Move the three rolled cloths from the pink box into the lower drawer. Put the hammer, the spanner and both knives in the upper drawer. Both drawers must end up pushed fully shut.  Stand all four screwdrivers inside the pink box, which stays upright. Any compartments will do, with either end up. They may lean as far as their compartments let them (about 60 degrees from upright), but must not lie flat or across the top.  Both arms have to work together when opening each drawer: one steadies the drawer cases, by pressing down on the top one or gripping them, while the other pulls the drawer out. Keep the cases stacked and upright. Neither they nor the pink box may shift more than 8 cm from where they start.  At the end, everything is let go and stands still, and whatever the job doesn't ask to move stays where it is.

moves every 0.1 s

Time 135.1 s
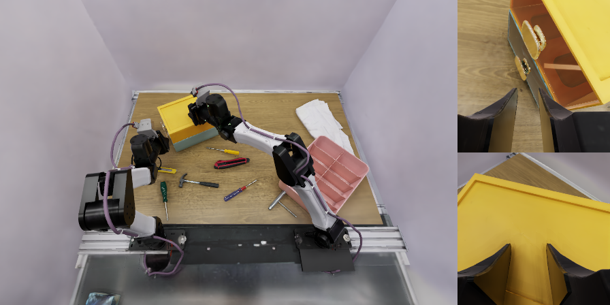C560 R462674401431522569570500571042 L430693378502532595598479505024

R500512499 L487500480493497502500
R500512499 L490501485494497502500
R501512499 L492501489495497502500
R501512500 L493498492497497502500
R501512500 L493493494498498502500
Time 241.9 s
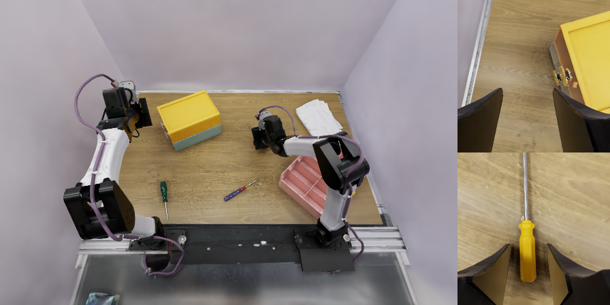C560 R536712388472566570593499537037 L414665382484558580598501519060

R501506496498498499460
R500506496498499499470
R499506495497499499484
R500506495497499499484
R500506495497499499484
R500506495
R500506495
R502497492495499498490
R504489488493500497490
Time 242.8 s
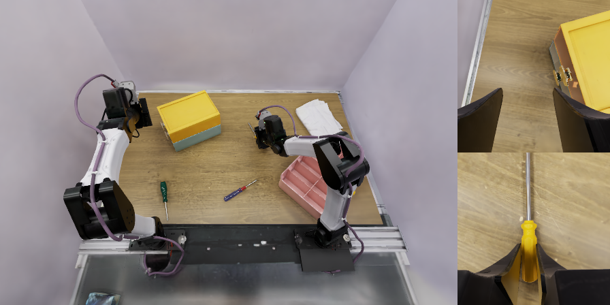C560 R536712388472566570592499538017 L414665382484559580598501519060

R503472491494500498490
R502457492495500498490
R500445501500500500490
R496434512506501503490
R494438518510502504490
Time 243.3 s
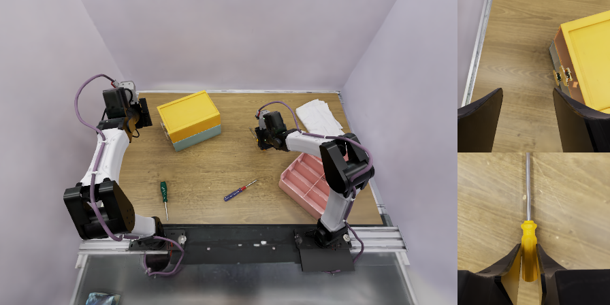C560 R537709382474576559592500540017 L414665382484559580598501519060

R493442521513502505490
R493448521514502505490
R494452522514502505490
R494451523515502506490
R493451524515502506490
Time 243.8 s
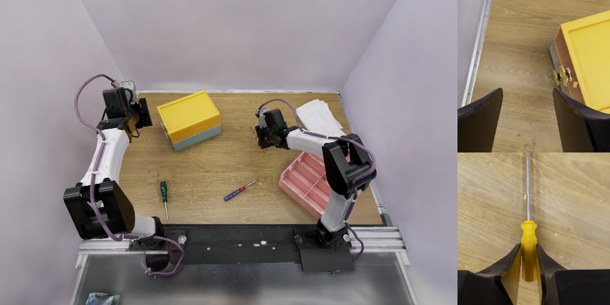C560 R537706382474576559592500540017 L414665382484559580598501519060

R493453523515502505490
R494461520512502505490
R497478513508502503490
R501496505503502500490
R502507500
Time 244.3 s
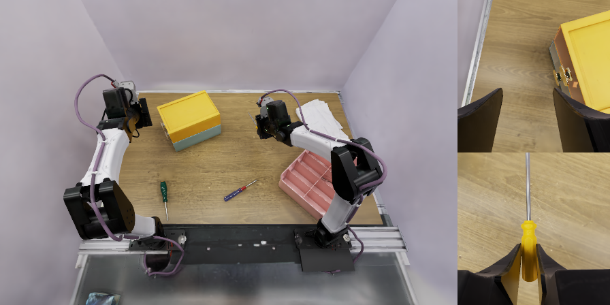C560 R535693388470566569592500539017 L414665382484559580598501519060

R503509498
R503509498
R502509497
R501509497
R501509497
R501509497
R501509497
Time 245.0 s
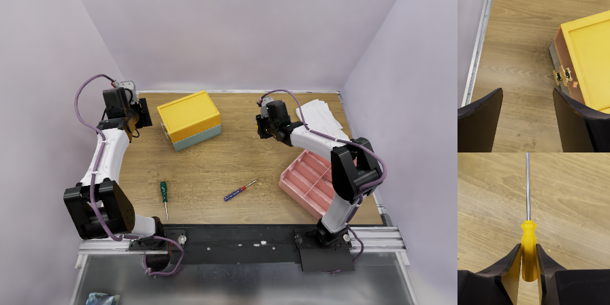C560 R535693388472566570592499538017 L414665382484559580598501519060

R501508497
R501507497
R501505497
R500503498
hold
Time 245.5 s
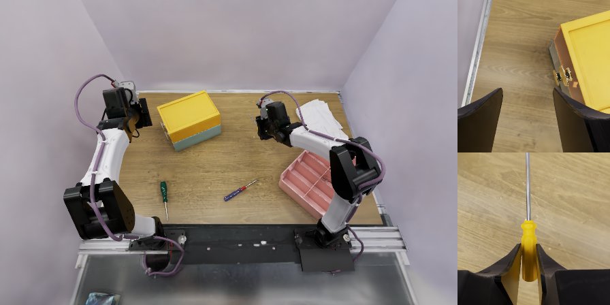C560 R536695388472567569592499538017 L414665382484559580598501519060

hold
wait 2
R510495489496497497490
R521491479491494493490
R524489475490493491490
R531478475493492492490
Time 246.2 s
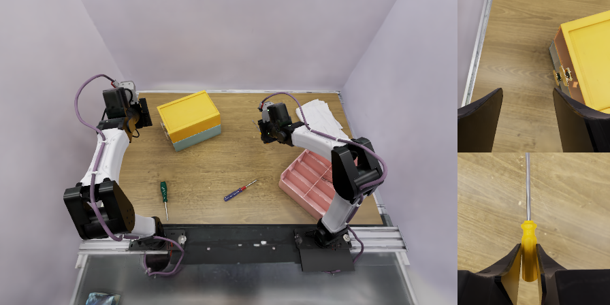C560 R541698383476575561592497540017 L414665382484559580598501519060

R533467477497492494490
R536462477498491495490
R528470480499492496490
R528478476497492495490
R530484473495492494490
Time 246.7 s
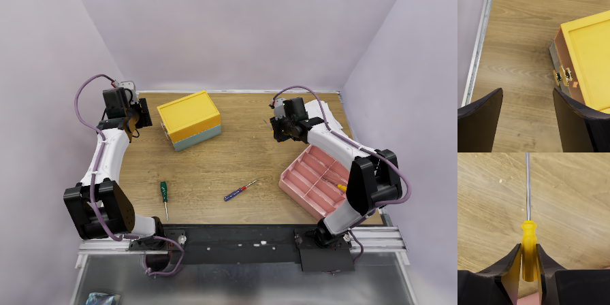C560 R552688378477577559590493544017 L414665382484559580598501519060

R536485468494492494490
R531484473495493495490
R530482473496492495490
R529483472495491495490
R535482469494491495490
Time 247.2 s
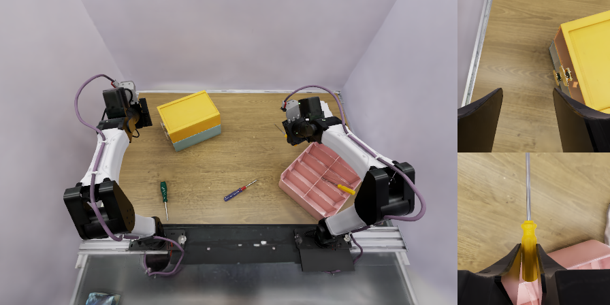C560 R563684371480581555588489547017 L414665382484559580598501519060

R529483473495492496490
R528481473495491496490
R527481472495490495490
R533478471494490495490
R527476477497492496490
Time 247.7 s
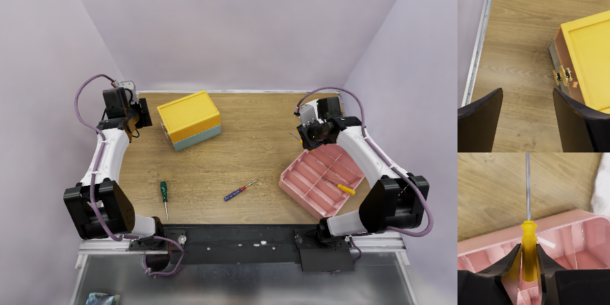C560 R579682362485587546585487551017 L414665382484559580598501519060

R526473479498491496490
R526473479498490496490
R532472476497490496490
R526475480498492497490
R525476479497491497490
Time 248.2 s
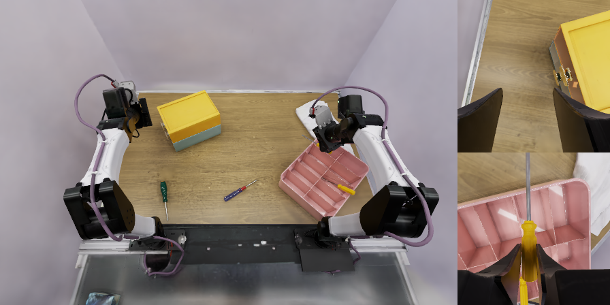C560 R592677356490590542582484555017 L414665382484559580598501519060

R525477478497490496490
R532476476496490496490
R526478480497491497490
R525480479497490497490
R525482478497490497490
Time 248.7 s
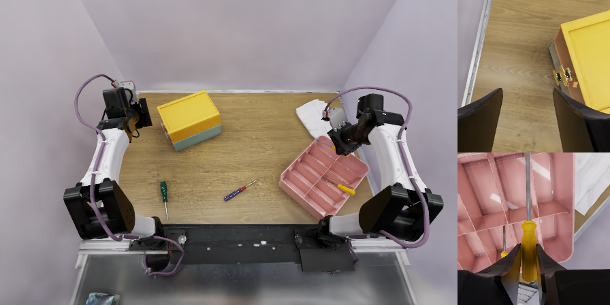C560 R604673350494593536579482559017 L414665382484559580598501519060

R531482476496490496490
R524483481497492497490
R524485482497492497490
R526488481496492496490
R535490478495493495490
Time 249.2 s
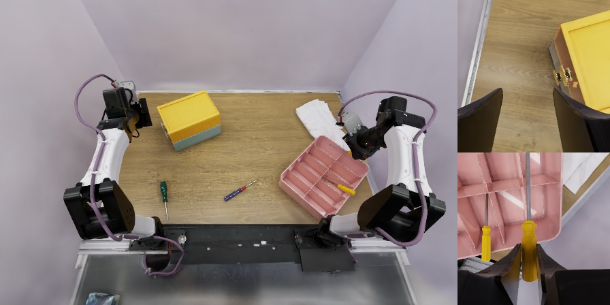C560 R617670344498595532576480562017 L414665382484559580598501519060

R528491483496494496490
R528493483495494495490
R530494481494495495490
R531494481494497495490
R530497482493499494490
